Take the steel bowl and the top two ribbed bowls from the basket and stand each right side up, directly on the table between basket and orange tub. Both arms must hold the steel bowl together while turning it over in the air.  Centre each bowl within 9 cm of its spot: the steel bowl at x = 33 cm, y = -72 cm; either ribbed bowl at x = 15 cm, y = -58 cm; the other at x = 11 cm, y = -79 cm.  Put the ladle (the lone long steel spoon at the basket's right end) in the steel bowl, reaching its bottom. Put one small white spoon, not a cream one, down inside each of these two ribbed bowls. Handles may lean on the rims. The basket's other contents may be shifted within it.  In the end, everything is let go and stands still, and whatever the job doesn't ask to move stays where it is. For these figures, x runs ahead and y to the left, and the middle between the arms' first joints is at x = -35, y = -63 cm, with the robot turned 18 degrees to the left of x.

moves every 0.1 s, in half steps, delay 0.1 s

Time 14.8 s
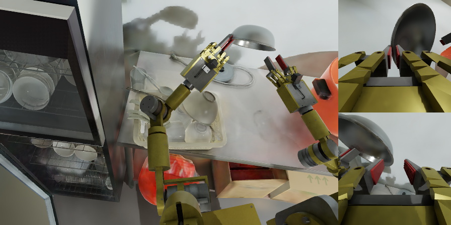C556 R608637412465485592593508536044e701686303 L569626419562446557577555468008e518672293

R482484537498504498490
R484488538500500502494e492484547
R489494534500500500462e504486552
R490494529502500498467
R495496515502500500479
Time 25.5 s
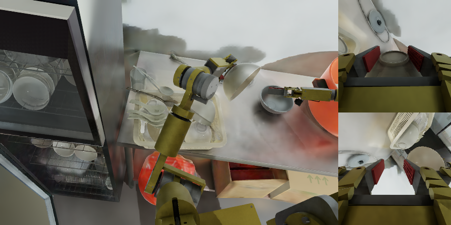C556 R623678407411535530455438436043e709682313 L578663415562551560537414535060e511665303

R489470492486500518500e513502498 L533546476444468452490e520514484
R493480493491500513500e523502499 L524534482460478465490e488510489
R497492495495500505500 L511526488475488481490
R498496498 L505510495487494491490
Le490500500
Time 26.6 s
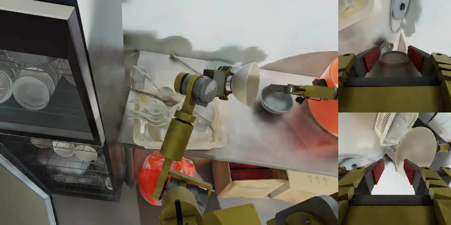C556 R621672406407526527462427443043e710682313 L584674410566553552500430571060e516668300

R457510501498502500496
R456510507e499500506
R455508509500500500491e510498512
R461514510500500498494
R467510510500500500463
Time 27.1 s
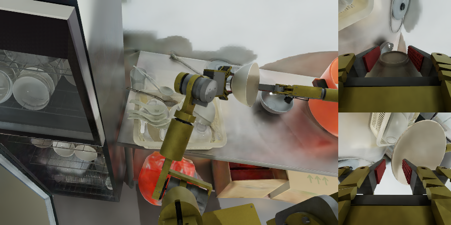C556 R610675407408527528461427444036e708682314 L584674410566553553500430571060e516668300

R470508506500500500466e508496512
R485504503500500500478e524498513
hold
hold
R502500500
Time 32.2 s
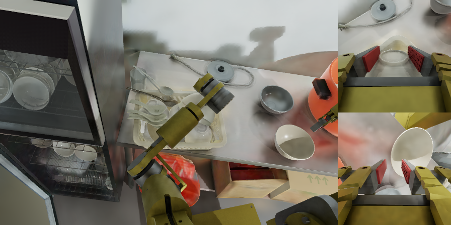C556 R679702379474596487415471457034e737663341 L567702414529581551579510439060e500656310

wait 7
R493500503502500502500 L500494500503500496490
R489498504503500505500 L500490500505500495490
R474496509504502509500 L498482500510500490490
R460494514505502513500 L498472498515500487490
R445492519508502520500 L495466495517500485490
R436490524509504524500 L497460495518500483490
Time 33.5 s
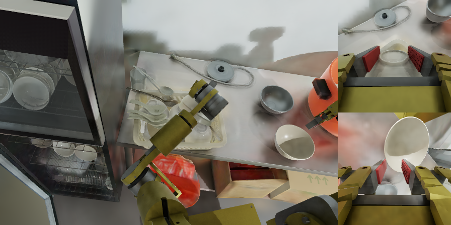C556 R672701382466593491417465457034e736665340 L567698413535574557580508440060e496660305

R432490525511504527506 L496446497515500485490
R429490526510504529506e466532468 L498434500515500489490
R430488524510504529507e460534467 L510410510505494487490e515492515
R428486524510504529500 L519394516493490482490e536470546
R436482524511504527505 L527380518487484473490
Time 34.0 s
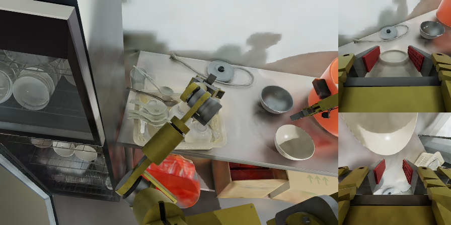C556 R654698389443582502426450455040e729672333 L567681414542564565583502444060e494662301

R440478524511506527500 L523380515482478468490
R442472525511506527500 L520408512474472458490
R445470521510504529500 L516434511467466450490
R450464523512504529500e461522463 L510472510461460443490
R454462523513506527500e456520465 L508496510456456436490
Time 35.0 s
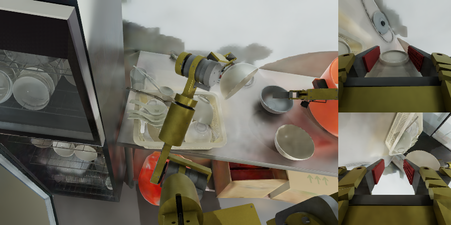C556 R626678403411539523455430445043e714681317 L576663416560557556545418536060e515660308

R473470513507504518500 L543548470446462442490
R482478509505502513500 L533536476461472459490e509530467
R491488506503500507500e511502498 L521524486477484475490e478522479
R495496503e516500501 L506514493490494490490
L501504496
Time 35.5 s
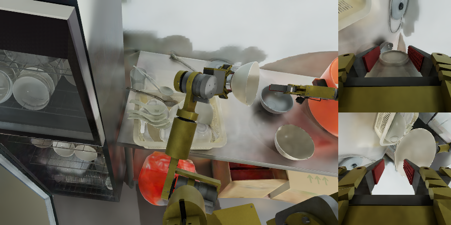C556 R621672406407526528462427443043e711683313 L584673410567553552501429571060e522667301

hold
hold
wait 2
R485504503500500502500
R470510506501500504500
R458512508
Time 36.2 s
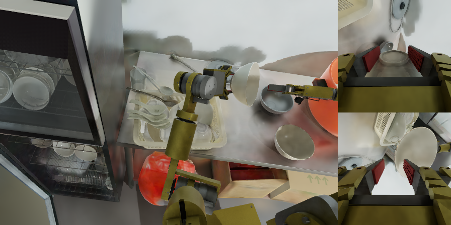C556 R618672406407525528463427442043e711682314 L584673410567553552500430571060e522667300

R453514511502498502500e496498509
R455512509500498502491e503496513
R461514510500500500491
R463508511500500500460
R466506507500500500467
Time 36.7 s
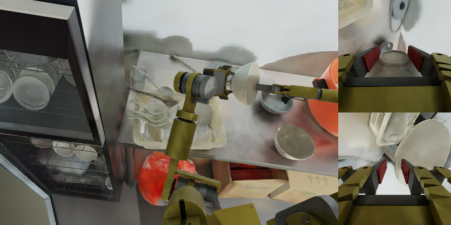C556 R608676409407524527464426442026e709682315 L584673410567553552500430571060e522667300

R483502505500500500480e518498512
R498500500e534500511
R502502498
R502502498
hold
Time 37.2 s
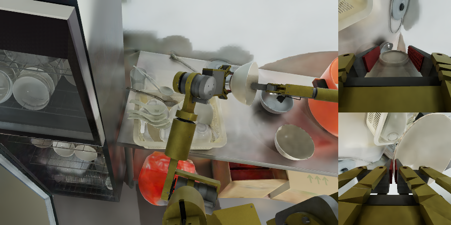C556 R605676410407523527465426443004e710681317 L583673410567553553500430571060e521667300

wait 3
L502500500500500500515
L502500500500500500515
R505496497 L488508508500500502514e453498503
R513492495e524500501 L475516513502500502507e431496506
R531504486493500486497e532496513 L442530496505512527500
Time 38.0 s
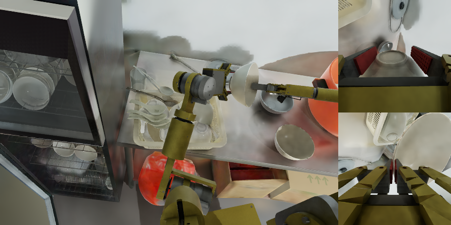C556 R607676409407524527464426442003e712680319 L582673411567552553500429570073e515665302

R546518477485500472498 L417538477506522550500
R548528477479498461498 L401526466508530561500
R547538479476498456498 L393522456507534565500
R548536483477500454498 L388518451506538562500
R546536483475500454498 L386518446502540560500
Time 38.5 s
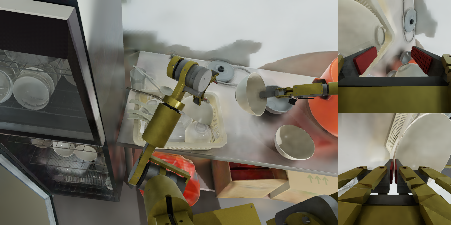C556 R618684403419556519443431456003e716676328 L560682402547578541549438561073e498657308

R544540483475498454498 L386520446497540555500
R544544483475498452498e468446567 L389524445494540552500
R542560484477500452498e457452552 L387516442490540547474
R534572484479502455498 L388508438489542545474e466464505
R531582486480502457498 L388504438485542542460e471468504
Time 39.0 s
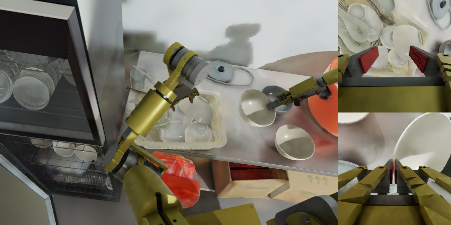C556 R631698398452588501416454471003e711663345 L531687386518596524591475533057e483644311

R527584487483502462498 L392504437482540539479
R514570493492500480498 L392514439480540537493
R502554498497500493498 L396528438479540534500
R502538498 L414542450482530527500
R500524498 L434550462486522520500
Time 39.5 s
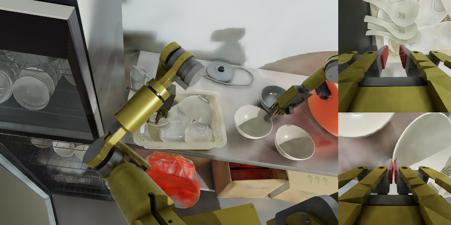C556 R636716396472596493407471476003e706659349 L503691370489599505599511497025e474638310

R500512500 L461554480492512511500
L481552494e500530482
L490538498e505528487
L496524497
L498510500
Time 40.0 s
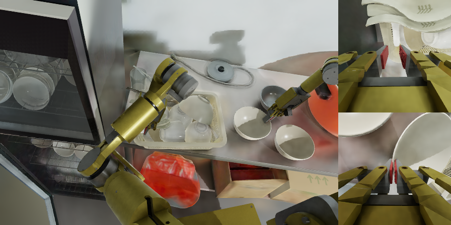C556 R635718396472596493407471476003e706660348 L495703366483598501598517489025e472642306

hold
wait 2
L502502500
L502504500500502500500
L502504500500504500500
L502504500
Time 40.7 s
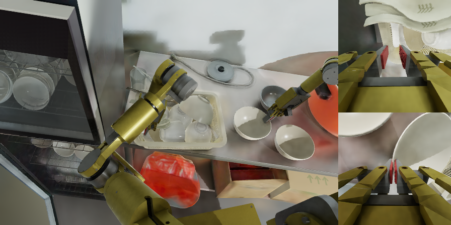C556 R635718396472596493407471476003e706660348 L496704366483599502598517488025e472642305

hold
L500504500
L500504502
L500504500
L498504500
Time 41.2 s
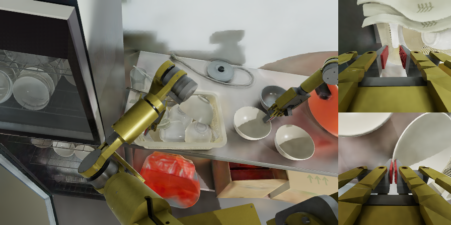C556 R635718396472596493407471476003e706660348 L496705366483599502598517487025e472643305

L498504500
L500504500
L500506500
L500504500
L498504500
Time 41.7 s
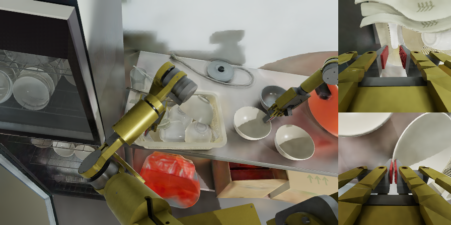C556 R635718396472596493407471476003e706660348 L496706366483599502598517487025e472643305

L498504500
L500504500
L500504500
L498504502
L498504502
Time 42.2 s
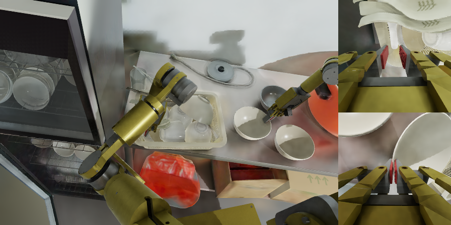C556 R635718396472596493407471476003e706660348 L496707366483599502598517487025e472644305

L500504500e508508500
L500504500e508510500
L500504500
L500500500
hold
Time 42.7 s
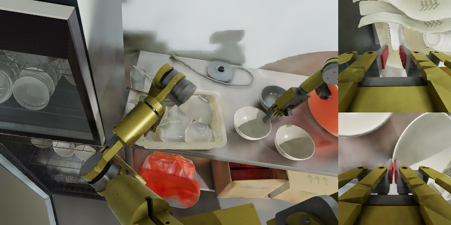C556 R635718396472596493407471476003e706660348 L495708367483599502598517487025e473645304

hold
L500496500
L500496498
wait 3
R500500498500500500533 L500502502500500500475
R500500500500500500533 L500504502500500500475
R500496500500500500528 L498502500500500500484
R502490500500500500509 L500500500500500500486
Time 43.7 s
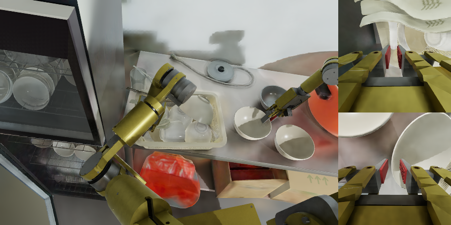C556 R635718396472596493407471476030e706660348 L495707366482598502598518487014e473645305

R508474502 L500496498498500500486
R513458505 L500492498494500499486
R511448506 L501480494484500501490
R509444504 L500468488475500501490
R510442520507502506500 L503456486467500501490
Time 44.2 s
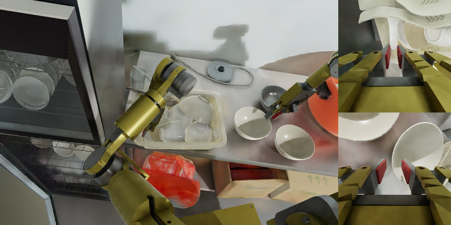C556 R638710396472596492407471476035e707658350 L495705364482598493598516486014e476641309

R511442535514506511500 L502450480461500500490
R521450566527512518500 L503446476459500500490
R528454591536518524500 L502446472459500502490
R540452594538520524500 L503444466461498502490
R543446590538518524500 L502444460463498501490
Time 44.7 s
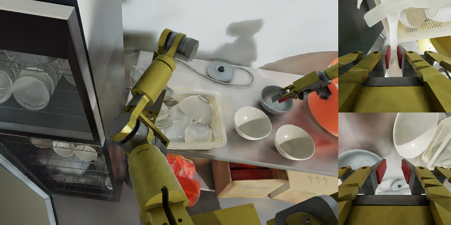C556 R642695412458589517410462477035e715660348 L495693357481588457597511480014e490625323

R546436583536516526500 L501446455465500501490
R552426576534516525500e523534458 L502448451469500502490e562462519
R553424570532516523500e510532459 L499462445479500502490e501520496
R548426565530516522500 L498478438486500499490
R538448544521512517500 L492494449492500498490
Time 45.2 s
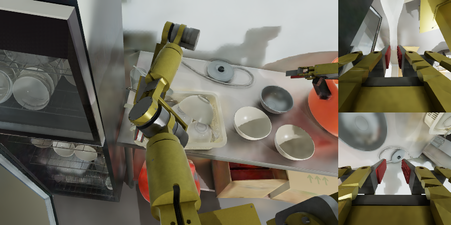C556 R654676434445567550417450476035e724668338 L494680343480573435597507478014e500617328

R525468526512506511500 L493500466
R510484512505502505500 L497500483
R504496503e492502498 L499502496
hold
hold
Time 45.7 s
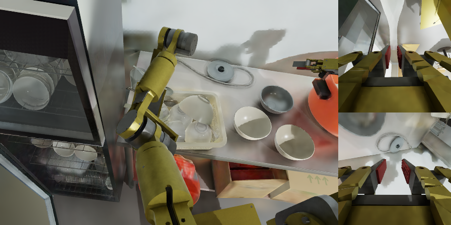C556 R658670439443559558419446475035e725671335 L493679337481572433597506478014e493625324

hold
hold
L516478503502496500490
L530456504504492499490
L572460509513480497490
L607470514517470495490
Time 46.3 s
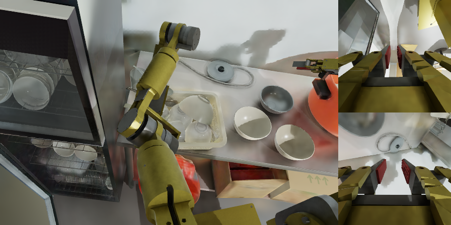C556 R658670439443559558419446475035e725671335 L498674337485574434599507484014e495624325

L619486516518468491490
L621498518518466491490e518512502
L620510520516466491490e515512499
L616516524514468493490
L617522526512466492490
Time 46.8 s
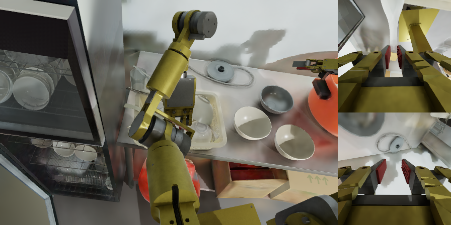C556 R658670439443559558419446475035e725671335 L529672342508584446598502517014e501628325

L617524528512466490490
L616522532512466490490e520528494
L616518534510464490490e518526493
L613514535509464487490
L615514538507464487490
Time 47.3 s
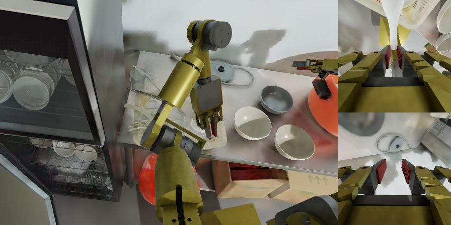C556 R658670439443559558419446475035e724671335 L560678351531587462587490549014e508635323

L614512540507464487490
L614510542505464485490
L613508546504462482490e513528486
L613506546504462482490e507526487
L605512548502462482490
